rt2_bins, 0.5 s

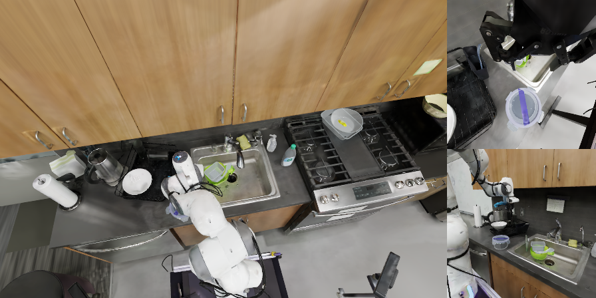R 472 141 360, 2 -2 -100, -76 -65 0, 88. Camera -89 51 1576, 54 -9 -84, -17 -99 0

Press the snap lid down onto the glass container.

0 128 128 128 128 128 128 1
